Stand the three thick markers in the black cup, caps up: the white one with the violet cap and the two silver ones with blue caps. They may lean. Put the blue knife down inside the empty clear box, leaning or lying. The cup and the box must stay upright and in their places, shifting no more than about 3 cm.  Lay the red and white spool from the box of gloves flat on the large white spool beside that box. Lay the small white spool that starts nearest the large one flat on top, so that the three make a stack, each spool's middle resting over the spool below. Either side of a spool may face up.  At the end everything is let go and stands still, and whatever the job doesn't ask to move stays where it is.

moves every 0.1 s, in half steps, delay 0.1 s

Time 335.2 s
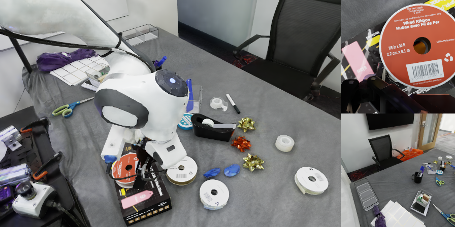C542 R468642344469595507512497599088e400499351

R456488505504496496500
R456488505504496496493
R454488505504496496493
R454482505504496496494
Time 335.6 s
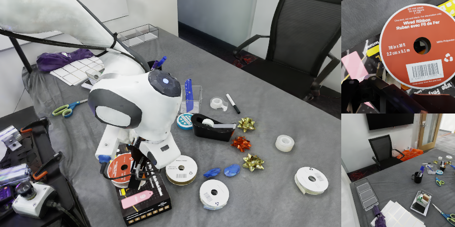C542 R464643344469595507512497599088e399498351

R456478505
R462464503
R468452503
R478440502
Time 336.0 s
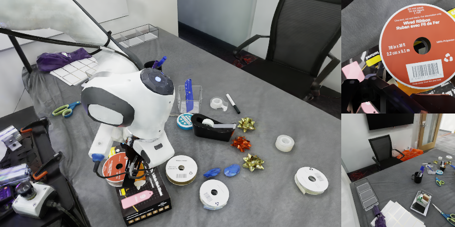C542 R461641345469595507511497599087e396496352

R484434502
R488440502
R490448502
R488464502
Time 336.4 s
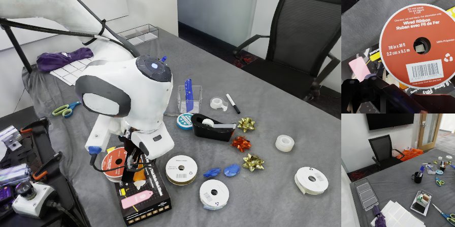C542 R462636344471596506511497599087e393493352

R486474502
R484482502504498504490
R484484502504498504490
R484484502
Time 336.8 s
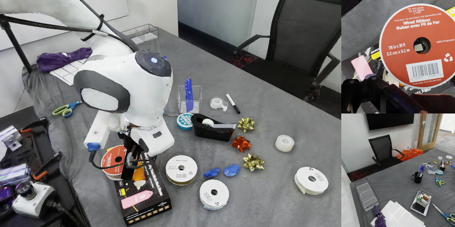C542 R462633344471596506511497599087e392491352

R486484502
R488486502
R492488502
R494492502
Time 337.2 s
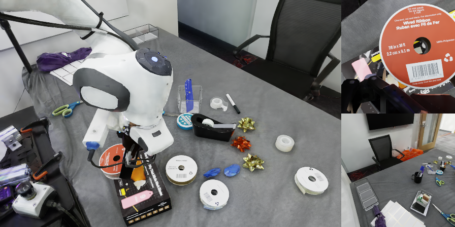C542 R461632344470595506510497599087e391491352

R494498502
R496502502
R496504504
R496504504
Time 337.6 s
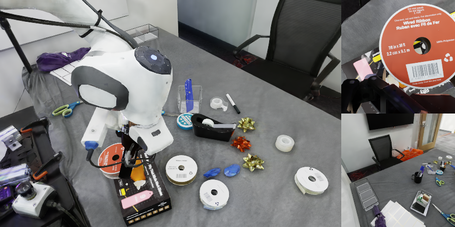C542 R461631344470595507510496599087e391490352

R498502504
hold
hold
hold
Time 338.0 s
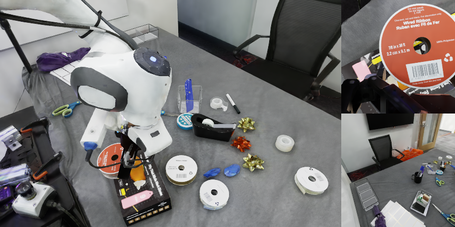C542 R460631344469595508510495599087e390490352

hold
R504492500
R504484500
R508460498
R510436498
R532410503500504502490
R558392507500508506490
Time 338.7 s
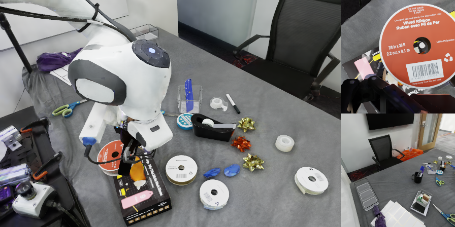C542 R462626344470595508510495599087e389489353

R608404506498514508490
R646428504494518510490
R676468495492520512490
R694506487492520516490
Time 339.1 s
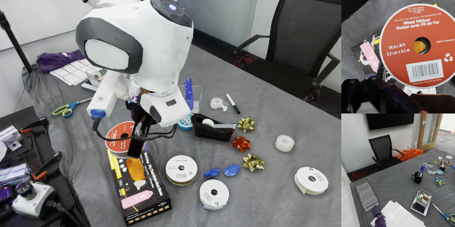C542 R474609345470595509515495599087e389490353

R694560487492520518490
R684592491492520518490
R654588493492516512490
R632602508490514502490
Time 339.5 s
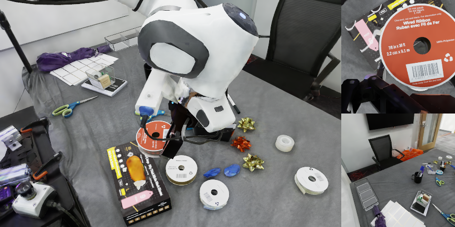C542 R491615345462592511523498597087e406507351

R606606526490512498490
R555624539492510502490
R519648544494508508490
R507648532494506506490
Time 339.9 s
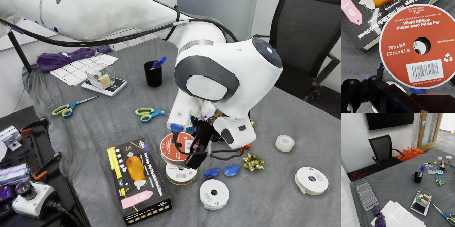C542 R503629349462592512527498596087e417526352

R510636518492506504490
R514606506492506500490
R518582498492506500490
R520558496492504498490
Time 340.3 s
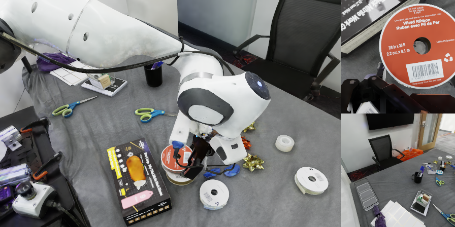C542 R502646353460591513528499596087e420536353

R518546496492504498490
R518536496492504498490
R514530496492504500490
R514526496492504500490
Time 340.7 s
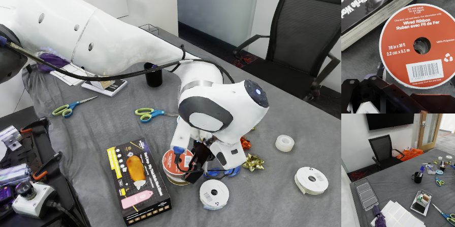C542 R503650353460591513528499596087e421539353

R512524496492504500490
R510524498492504500490
R508524498492504500490
R508522498494502500490
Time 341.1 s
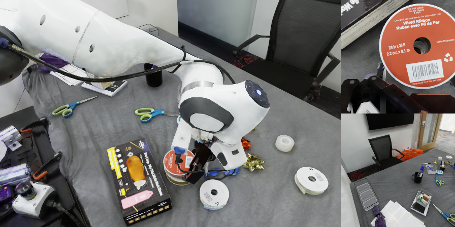C542 R503651352461591512529500596087e421540353

R508516500
R506508500
R504500498
hold
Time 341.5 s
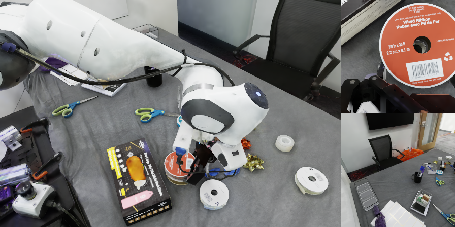C542 R504653352461591510529502596087e421543354

hold
hold
hold
R498498498500500500514
hold
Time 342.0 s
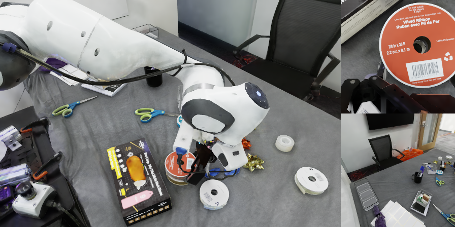C542 R504653352461592510530502595086e421543354

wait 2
R502490500
R506482498
R516464494
R526446490
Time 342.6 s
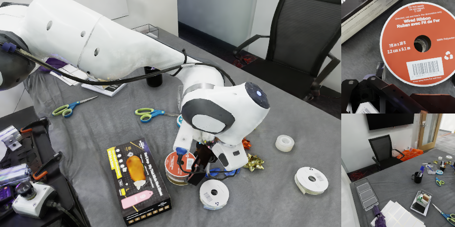C542 R505653352462592510530502595089e421543354

R544442471496504492500
R563450453492506482500
R581468425488510470500
R598482408487514462500
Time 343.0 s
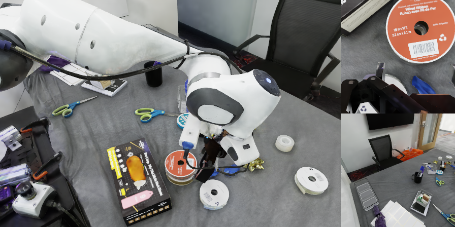C542 R512645348468594508531502595089e421543353

R600488400487514458500
R598490402487514458500
R579504421489512464500
R563520441490510470500
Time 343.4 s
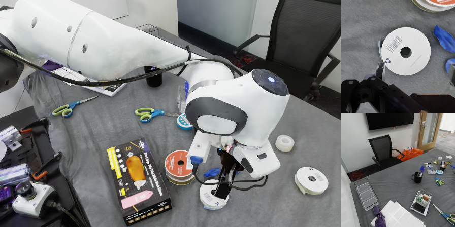C542 R526644335487599504538502593089e421543350

R537540469494508482500
R518550486496504490500
R506548498
R506538500
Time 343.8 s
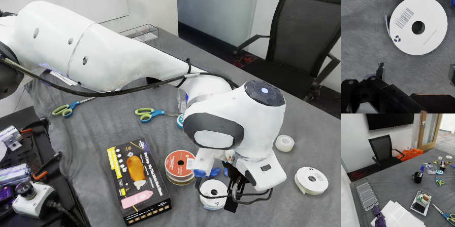C542 R533648327499600500542500591089e421546348

R506522500
R508508500
R508500500
R508498500
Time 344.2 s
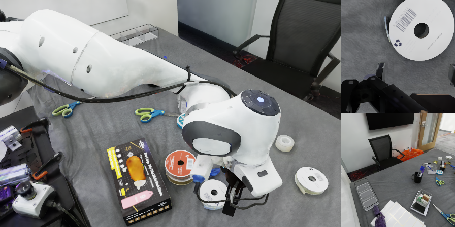C542 R533652327499600500542500591089e421548348

R506500500
R504502500
R502504500
hold
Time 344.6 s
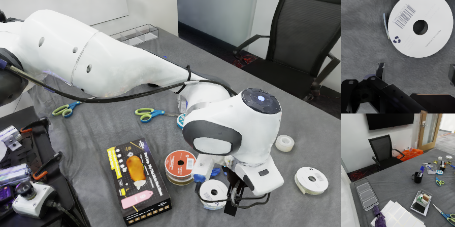C542 R534651327500600500542500591089e421549348

hold
hold
hold
hold
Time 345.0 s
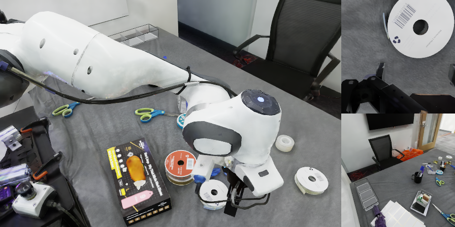C542 R534652327500600500542500591089e421550348

R500504500
R500510500
R500524502
R502536502
R498538502
R496538504
R488524508
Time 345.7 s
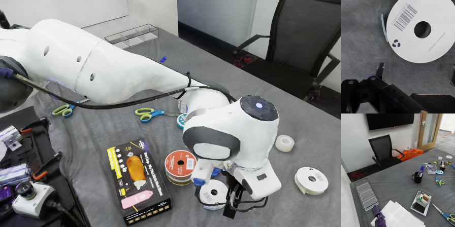C542 R534656327500600500542500591089e422553348

R480512512
R470500516
R460494519
R450490521
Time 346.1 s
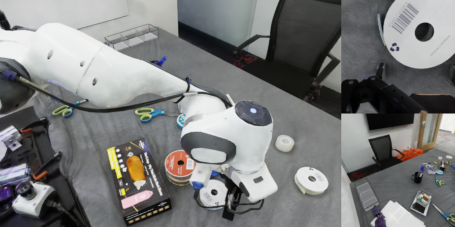C542 R534659328502600499542500591089e422552349

R444490521502500506500
R444488521502500506500
R448488519502500506500
R454488515502500506500
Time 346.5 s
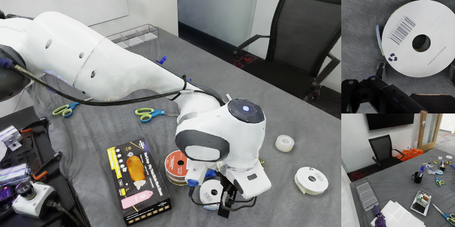C542 R531659329502600499542500591089e421547349

R462488511
R468488509
R472488508
R474488508
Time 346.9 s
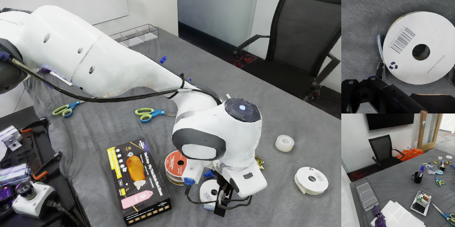C542 R529659330501600499542500591089e421544350

R474492508
R472500508
R472510506
R476518504
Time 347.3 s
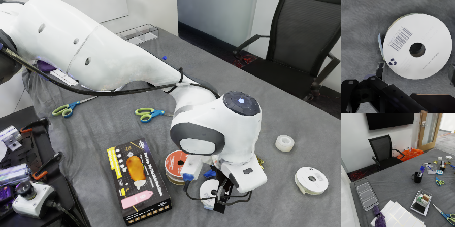C542 R528656331502600499542500591089e420540350

R486518502
R496512500
R504504500
R508500500
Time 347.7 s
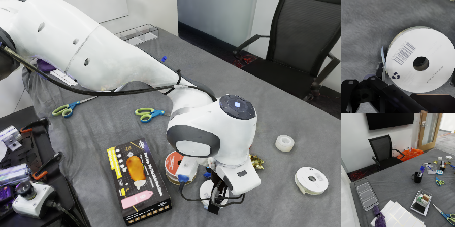C542 R525658331499600500542501591089e420539350

R508498498
R508498498
R508500498
R506500498
R506500498
R504502498
R502502498
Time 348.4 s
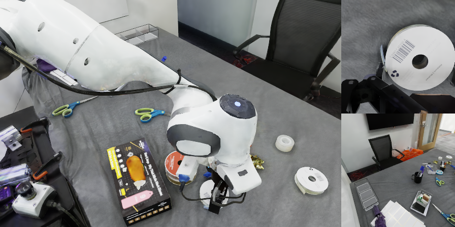C542 R526658331500600500542500591089e420539350

R502504500
R500504500
R500506500
R500506500
R500504500
hold
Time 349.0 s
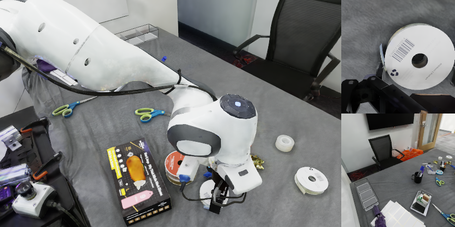C542 R526658331500600500542500591089e420539350

hold
hold
hold
R496500500500500500482
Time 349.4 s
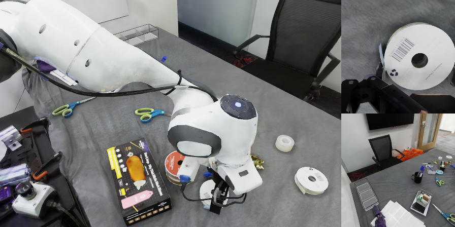C542 R526658331500600500542500591089e420540350

R494500500500500500482
R494500500500500500484
R494500500500500500492
R494500500500500500492
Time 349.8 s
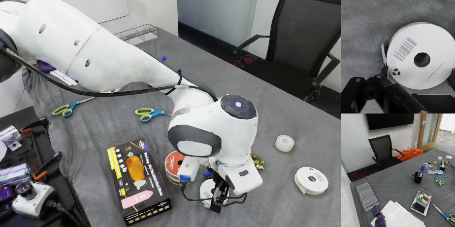C542 R526658331500600500542500591079e420539350

R494500500500500500492
R490494498
R486486494
R482460492
R476434488
R476408492
R476392496
